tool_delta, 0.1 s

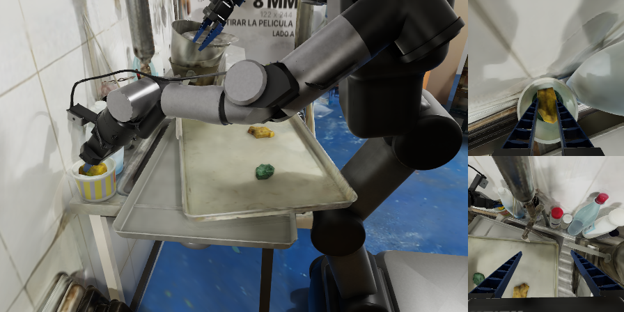R -109 291 1171, -60 78 -16, -26 0 97, 101. L -360 502 793, -62 75 25, 37 0 93, 30. Camera 748, 0 51 86, 100 0 0

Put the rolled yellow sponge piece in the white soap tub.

R500500500500500500500 L496500505500500500487
